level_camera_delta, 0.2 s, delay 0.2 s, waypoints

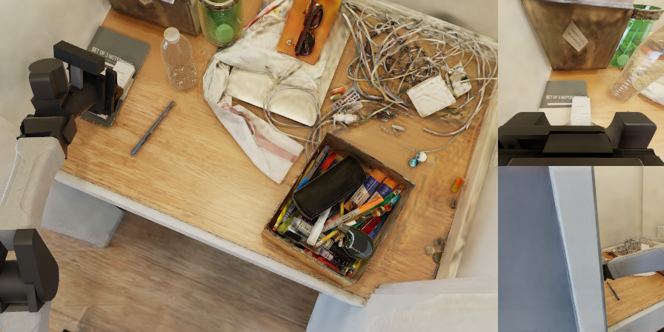R -297 971 427, 35 57 74, 91 -2 -41, 40. Camera 1007, 0 97 25, 100 0 0

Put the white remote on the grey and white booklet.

R491507507503497501490
